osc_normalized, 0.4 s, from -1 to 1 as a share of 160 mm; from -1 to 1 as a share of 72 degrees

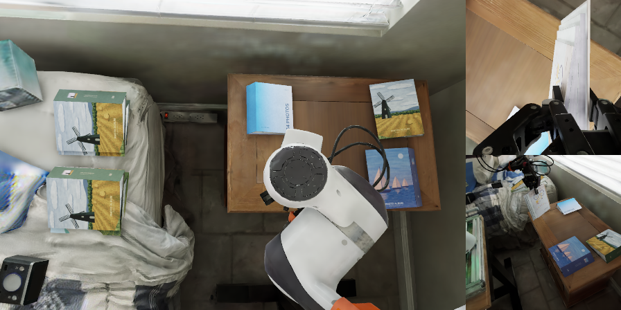R 462 132 177, 1 -23 -97, -47 86 -21, 27. Camera 427 323 876, 15 -9 -98, -5 -100 8

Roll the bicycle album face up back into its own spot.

[-0.016, 0.158, -0.148, -0.119, -0.198, 0.249, 1.00]
